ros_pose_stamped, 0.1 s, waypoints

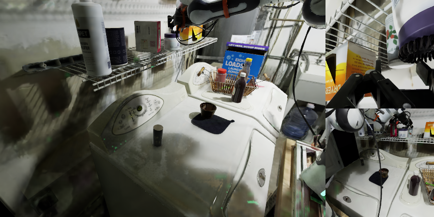R 828 -216 408, 51 -50 -70, 70 72 0, 54. Camera 287 661 505, 49 -69 -53, -80 -59 3
pose: {position: {x: 0.8284, y: -0.2159, z: 0.4080}, orientation: {x: 0.347, y: 0.854, z: -0.147, w: 0.359}}
gripper: {position: 0.0538}

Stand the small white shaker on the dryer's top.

pose: {position: {x: 0.8405, y: -0.2201, z: 0.3985}, orientation: {x: 0.339, y: 0.857, z: -0.141, w: 0.362}}
gripper: {position: 0.0536}
